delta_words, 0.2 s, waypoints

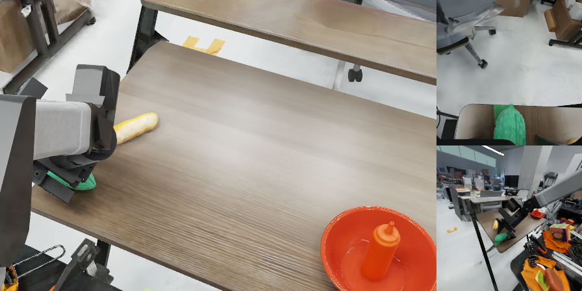R -237 673 533, -59 69 42, 40 -21 89, 67. Camera 698, 0 75 66, 100 0 0

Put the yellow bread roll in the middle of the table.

R up 27 tipaway 0 close 1
